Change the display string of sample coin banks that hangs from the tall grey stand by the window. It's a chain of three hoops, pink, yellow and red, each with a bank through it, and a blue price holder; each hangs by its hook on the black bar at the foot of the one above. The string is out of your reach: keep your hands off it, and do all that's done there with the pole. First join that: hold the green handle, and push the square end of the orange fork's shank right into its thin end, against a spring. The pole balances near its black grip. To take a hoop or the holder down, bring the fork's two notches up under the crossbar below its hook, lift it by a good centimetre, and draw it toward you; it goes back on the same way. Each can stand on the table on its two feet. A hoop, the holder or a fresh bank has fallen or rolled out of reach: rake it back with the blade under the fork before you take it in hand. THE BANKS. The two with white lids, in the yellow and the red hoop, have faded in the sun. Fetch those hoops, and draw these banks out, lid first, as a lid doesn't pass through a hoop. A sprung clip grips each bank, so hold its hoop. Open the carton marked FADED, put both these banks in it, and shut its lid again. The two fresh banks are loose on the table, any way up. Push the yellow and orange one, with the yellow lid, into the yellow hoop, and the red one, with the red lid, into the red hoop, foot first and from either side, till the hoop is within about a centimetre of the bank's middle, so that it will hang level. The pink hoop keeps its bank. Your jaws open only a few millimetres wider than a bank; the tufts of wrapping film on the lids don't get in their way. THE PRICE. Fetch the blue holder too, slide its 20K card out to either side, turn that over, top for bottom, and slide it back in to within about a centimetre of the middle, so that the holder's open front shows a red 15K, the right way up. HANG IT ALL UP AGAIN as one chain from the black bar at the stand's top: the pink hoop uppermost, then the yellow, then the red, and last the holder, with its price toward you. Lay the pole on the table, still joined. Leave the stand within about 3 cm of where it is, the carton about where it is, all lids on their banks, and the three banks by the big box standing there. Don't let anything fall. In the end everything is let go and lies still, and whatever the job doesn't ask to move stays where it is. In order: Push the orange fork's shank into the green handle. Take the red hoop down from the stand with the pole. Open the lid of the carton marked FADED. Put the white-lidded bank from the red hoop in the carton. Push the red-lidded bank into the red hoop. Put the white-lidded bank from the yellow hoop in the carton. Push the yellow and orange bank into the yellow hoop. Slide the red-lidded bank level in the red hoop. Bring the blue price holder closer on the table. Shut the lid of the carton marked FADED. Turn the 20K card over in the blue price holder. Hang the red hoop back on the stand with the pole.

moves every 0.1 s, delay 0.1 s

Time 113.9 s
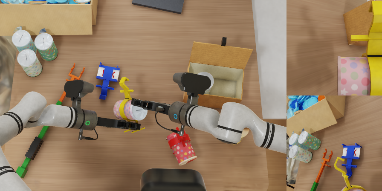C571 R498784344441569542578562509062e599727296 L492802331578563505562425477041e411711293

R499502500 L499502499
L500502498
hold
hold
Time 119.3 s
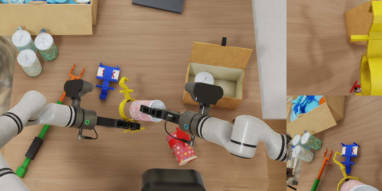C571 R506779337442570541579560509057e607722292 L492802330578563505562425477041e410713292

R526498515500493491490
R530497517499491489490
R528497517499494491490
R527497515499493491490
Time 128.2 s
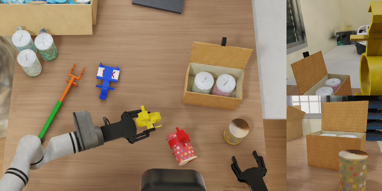C571 R577820312476527593597500525062e587748216 L505782329593519531529512405041e411742258

hold
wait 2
R497502511
R494505521
R491506528
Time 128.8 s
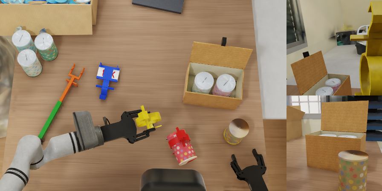C571 R576820316476527593597500525062e586750219 L505782329593519531529512405041e411742258

R492507527
R494504519
R495504515
R496504514
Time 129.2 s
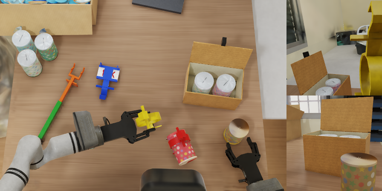C571 R574823324476527593597500525062e586753224 L505782329593519531529512405041e411742258

R496503512
R497503510
R498503509
R498502509
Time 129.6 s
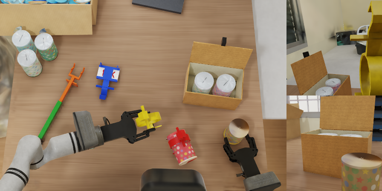C571 R573824329476526593597500525062e585754228 L505782329593519531529512405041e411742258

R499502505
R498502505
R498502506e505501509
R498502507e505501510
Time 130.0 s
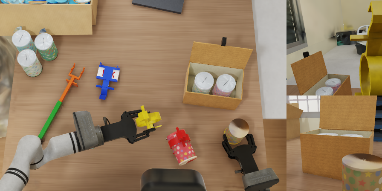C571 R572824331476526594597500525062e585755230 L505782329593519531529512405041e411742258

R500502505
R500502502500500500479
R501501500500500500479
R500500500500500500484
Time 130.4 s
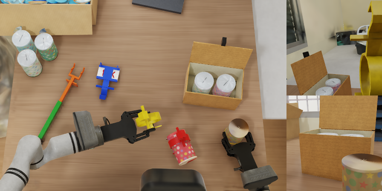C571 R572825332476526593597500525057e586755231 L505782329593519531529512405041e411742258

R500500500500500500484
R500501500500500500484
hold
hold
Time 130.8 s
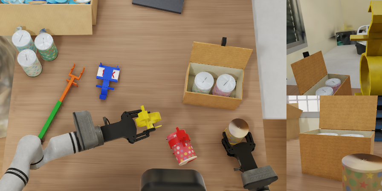C571 R572825332476526593597500525057e586755231 L505782329593519531529512405041e411742258

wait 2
R500496500
R500492500
R500483498
R501477496
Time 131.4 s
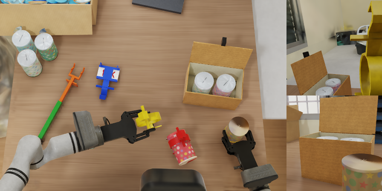C571 R571821334476526594597500525057e588753227 L505782329593519531529512405041e411742258

R497473492495497501490
R493476487490494502490
R489479484486492502490
R488485481484491501490
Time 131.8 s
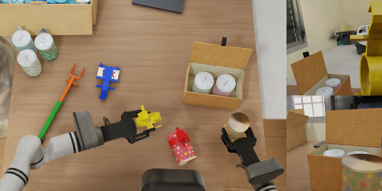C571 R567809331468534588595508531057e599743220 L505782329593519531529512405041e411742259

R487486481484490502490 L501500499500502500490
R487486482483489502490 L502500499500503500490
R485483483484489502490 L503500500500504500490
R485482483485489502490 L503500500500505500490
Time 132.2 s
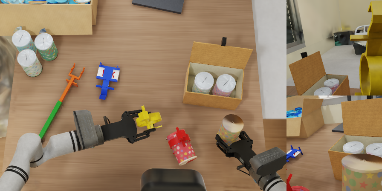C571 R559802324454551573589522540057e617728226 L505783329594519528526512404041e411742261

R486482482484489502490 L504499499500505500490
R486481484484488502490 L504499499500505500490
R486480485485488502490 L504500499500506500490
R485479485486489502490 L504500499500506499490
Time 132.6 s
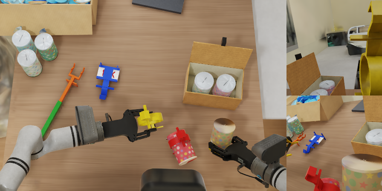C571 R551794315440564548579539546057e630705249 L507783329596519520518513402041e413741267

R483479485486489503490 L504499498500505499490
R482479486486489503490 L504499498500505500490
R481479489486489503490 L504500499500505500490
R479479490487488503490 L503500499500504500490
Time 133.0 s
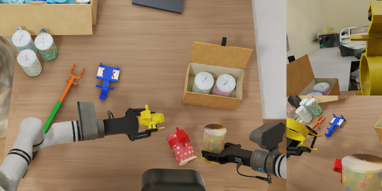C571 R545788308432568527571553545057e628689268 L508783329597518515513512402041e414741271

R477480491487488504490 L502500499
R475481488487487504490 L501500499
R475486485487486504490
R474488485486487504490
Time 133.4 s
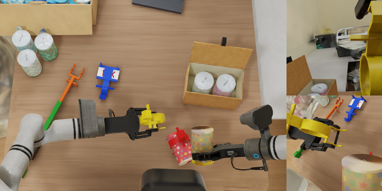C571 R535781304426567502561567542057e620682282 L508782329597518513511513401041e415741272

R472489486485488504490
R471490486485488504490
R470491486485488505490
R469492486484488505490e476530527
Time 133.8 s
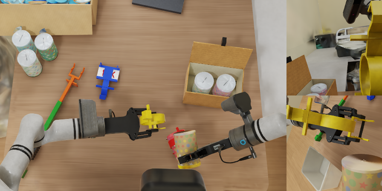C571 R523777301424559474550580533057e611689295 L508783328597518513511512401041e415741273

R470493487484489504490e476535523
R474495487487490504490
R481497489490492503490
R484497496492494502490
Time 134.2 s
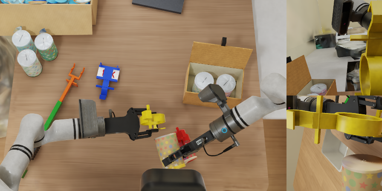C571 R515775298425550458543586526057e603698302 L508783328597518513511512401041e415741273

R487497501494496502490e485523507
R489496501495496502490e489523503
R493499499495497501490
R496500499497498500490
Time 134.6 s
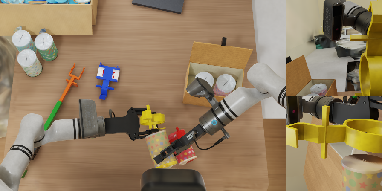C571 R510774300426545451540589521057e597705305 L508783328597518513511512401041e415741273

R497499501
R499499504e499510499
R498499506e499511498
R500501504
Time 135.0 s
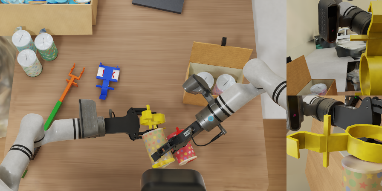C571 R509773302426545450540589522057e595708305 L508783328597518513511512401041e415741273

hold
hold
hold
hold
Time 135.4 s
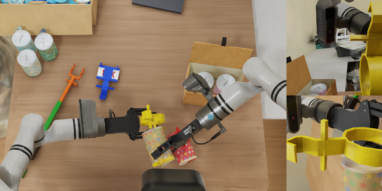C571 R509773302426545450540589521057e594709306 L508783328597518513511512401041e415741273

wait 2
R501499503
R501499506
R500499508499500499490
R499498508
R498498507500502500490
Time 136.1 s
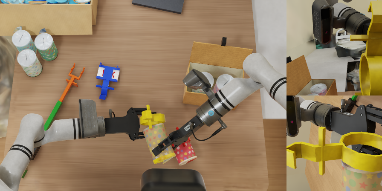C571 R509773305427546450541589520057e593709306 L508783328597518513511512401041e415741273

R498499506
R498499507501505501490
R498500506501508502490e518503491
R498500507501509502490e520503490
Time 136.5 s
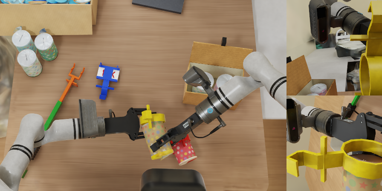C571 R508773307422545456541589518057e595709305 L508782328597518513511512401041e415741273

R498503509502508501490
R496501507501507500490
R496501509501507500490
R495500510502508501490
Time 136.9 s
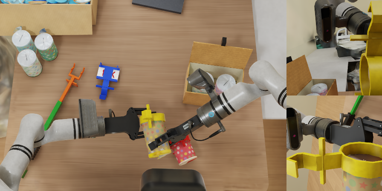C571 R507773308420545461542589517057e599710303 L508783329597518514511512401041e415741273

R496500510502506501490
R498500509501504501490 L501500498
R499500509501503501490 L501500498
R499500509501503500490 L501500498
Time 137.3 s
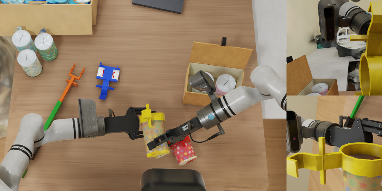C571 R506773308418545464542590516057e601710301 L508783329597519514512513401041e415741273

R499500509 L501500498
R499500509 L501500498
R499500509
R499500509
R499500508
R499500508
R499500509
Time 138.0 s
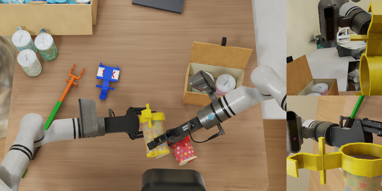C571 R506773308418545464542589515057e602710301 L508783329597518514512512401041e415741273

R499500508
R499500508
R497500512501505501490
R495500516502507501490
R496499515502506501490 L501500498
R496499518502505500490 L501499497
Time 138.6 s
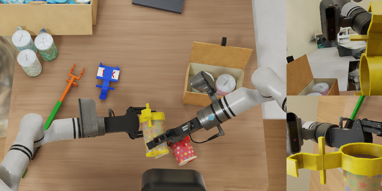C571 R506773308417544466542590515057e602710301 L508783329597519514512513402041e415741273

R496498520502505500490 L501500496
R496498521502506501490 L502499496
R496498522502505501490 L502500494
R496498524502505501490 L502500493
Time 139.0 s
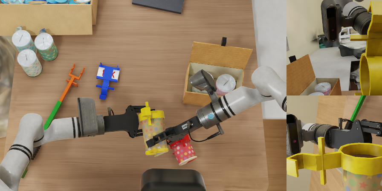C571 R505773315415544471542590514057e602710301 L508783328597518513511512401041e415741273

R498500511
L500500502
hold
hold
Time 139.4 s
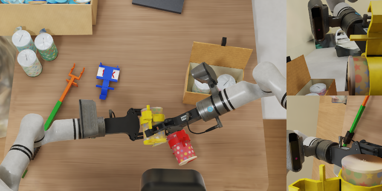C571 R504773316415544471542590514057e601710302 L508783328597519513511512401041e415741273

hold
R500500499500500500514
R500500499500500500506
R500500500500500500505
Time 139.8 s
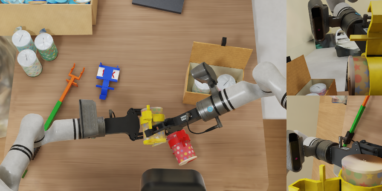C571 R504773317415544472542590514061e601710302 L508782328597518513510513401041e415741273

L499500502
R501500498 L499500502
R500500498
R506497501
R512494503
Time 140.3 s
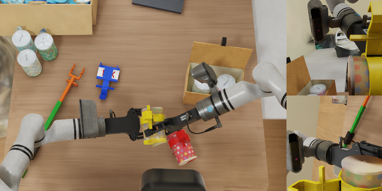C571 R505772316415544471542590514062e601710302 L508782328597518513511513401041e415741273

R515493506
R514493506
R510496502500503500500
R506498498501504501500
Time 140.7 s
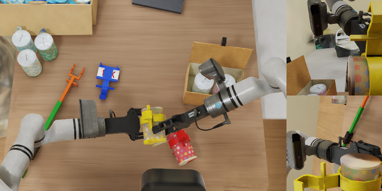C571 R510769318415544472542590514062e605708299 L508782328597518513511512401041e415741273

R503501493504509501500
R501503491506513501500
R504505488506516502500
R504506489507518502500
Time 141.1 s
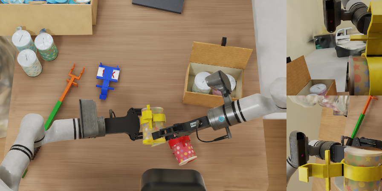C571 R509770312410543491541590515062e617708287 L508782328597518513511512401041e415741273

R504506487507518502500
R504506487507518502500
R502506491504513501500
R500505494502509500500
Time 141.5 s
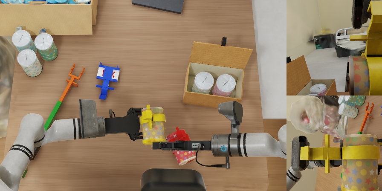C571 R509771307409540511542590514062e624710276 L508782328597518513511512401041e415741273

R495505500502505500473
R491506498500502500473
R490506502500501500482
R489504500
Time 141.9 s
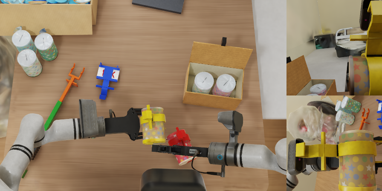C571 R507773307410540516542589514036e624714273 L508782328597518513511512401041e415741273

R493502504
R497501507
R499500509
R498498508
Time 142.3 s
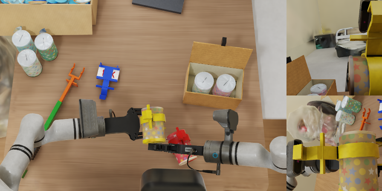C571 R505774309410540516543589514035e623715276 L508782329597518513511513401041e415741273

R499498509
R499498507 L501501498
R499498507501500500500 L501501498
R499498509 L500501498
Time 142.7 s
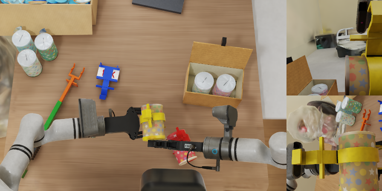C571 R505774311410540516543589514035e622714277 L508782329597518514511512401041e415741273

R499498508
R499499505
R499499503
R500499503
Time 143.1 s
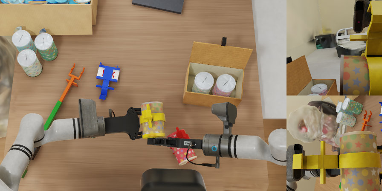C571 R504773312410540516542589515035e622714278 L508782328597518513511513401041e415741273

R500499503
R500499503
R500500503
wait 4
R507498494
R514495488
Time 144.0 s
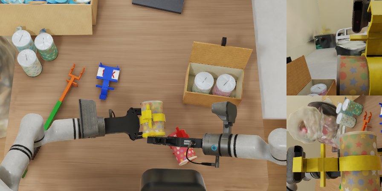C571 R505773313410540516542589515035e623714276 L508783328597518513511513401041e415741273

R519495483
R520496482 L500498502
R518508483 L498507507498495501490
R516520485 L495516511497491502490
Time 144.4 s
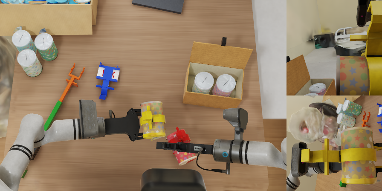C571 R512772307410540517543589515035e626712269 L508784329597519515513512402041e415741271

R516528484498499500500 L494523512496489502490
R516529482 L496525512496488502490
R516529482498500500500 L498526513496487503490
R516528482 L501525512496488503490
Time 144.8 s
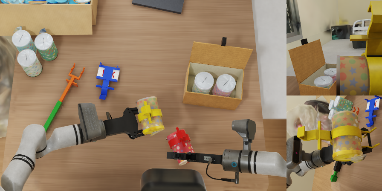C571 R519783303410541517543589514035e627718261 L506794334592524530529508405041e417745266

R517529483 L502525513496488502490
R516529483 L503525513496487502490
R515529486 L504526512495487502490
R515529490 L505526512495488502490
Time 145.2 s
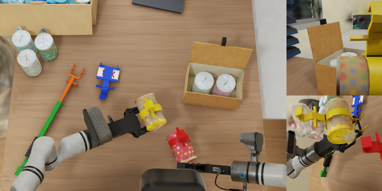C571 R527796298411542517544589514035e625724255 L506804340584530544546504411041e421749262

R514529492 L505525513496488502490
R511528495500499502500e485525496 L503527512496488503490
R507525499e484525500 L502526510496490502490
R504521500 L502523508497492501490e523511494
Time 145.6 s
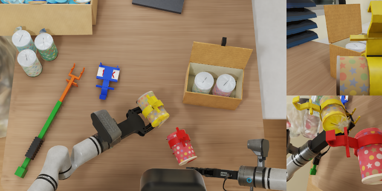C571 R534810299411541517544589514035e620733253 L507816345574536556560501420041e428754258

R501513498500498502500 L502515506498494501490e518508495
R499508499 L504513501
R498505498 L502513501
R499504498 L502511501
